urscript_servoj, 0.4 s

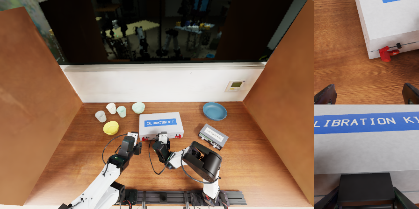R joints 53 108 39 39 46 24, 345 7 75, 93 4 -36, 4 -100 -2, 45. L joints -19 52 27 -16 -9 -7, 276 182 122, 73 -9 -68, -13 -99 -1, 65. Camera -75 20 878, 68 2 -74, 1 -100 -2
servoj([0.9190, 1.8921, 0.6863, 0.6744, 0.8072, 0.4115]) # right
rq_move(134) # right
servoj([-0.3333, 0.9147, 0.4634, -0.2828, -0.1596, -0.1258]) # left
rq_move(78) # left

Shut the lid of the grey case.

servoj([0.9173, 1.9168, 0.6522, 0.6980, 0.7635, 0.3667]) # right
rq_move(148) # right
rq_move(80) # left
